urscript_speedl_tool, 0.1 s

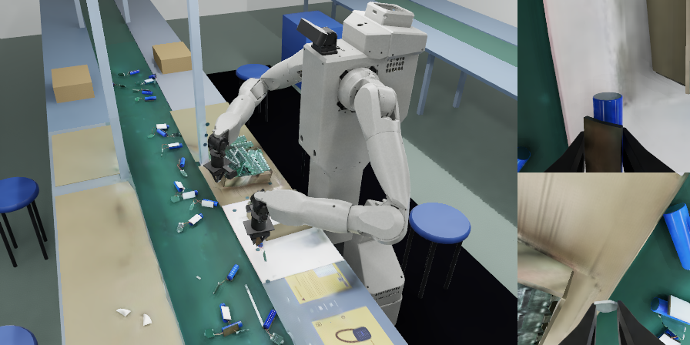R -180 1234 1753, -5 99 14, -71 6 -70, 16. L -6 1251 1374, -6 98 16, 95 1 30, 28. Camera 1310, 0 56 83, 100 0 0

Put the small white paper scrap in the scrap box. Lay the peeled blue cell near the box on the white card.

speedl(in_tool([0.090, 0.019, -0.047, -0.10, 0.12, -0.15]), a=5) # right
rq_move(255) # right
speedl(in_tool([-0.051, 0.040, -0.011, 0.08, -0.02, -0.01]), a=5) # left
rq_move(255) # left
